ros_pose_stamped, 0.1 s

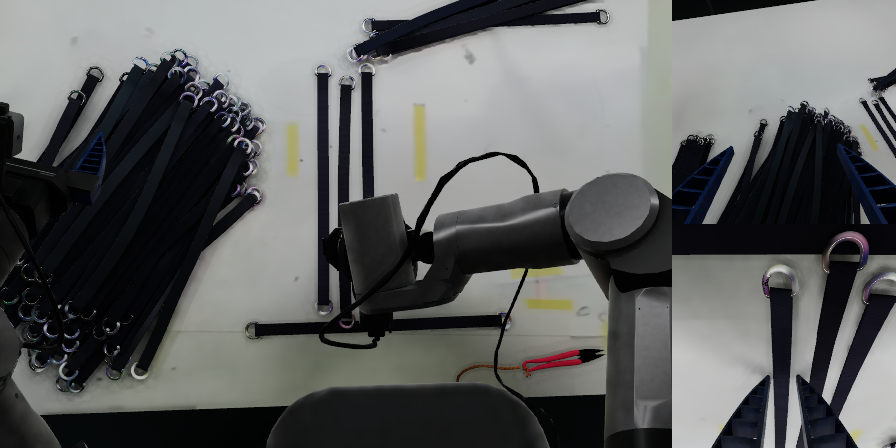R 332 -46 16, 18 -1 -98, -1 100 -1, 25. L 431 321 250, 78 -22 -59, -25 -97 2, 102. Camera 144 8 1172, 18 -1 -98, -4 -100 0
right_pose: {position: {x: 0.3317, y: -0.0458, z: 0.0158}, orientation: {x: -0.005, y: 0.996, z: -0.005, w: 0.089}}
right_gripper: {position: 0.0253}
left_pose: {position: {x: 0.4314, y: 0.3208, z: 0.2502}, orientation: {x: 0.885, y: -0.108, z: 0.448, w: 0.068}}
left_gripper: {position: 0.1022}

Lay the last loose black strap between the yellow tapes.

right_pose: {position: {x: 0.3281, y: -0.0452, z: 0.0270}, orientation: {x: 0.005, y: 0.996, z: -0.006, w: 0.088}}
right_gripper: {position: 0.0251}
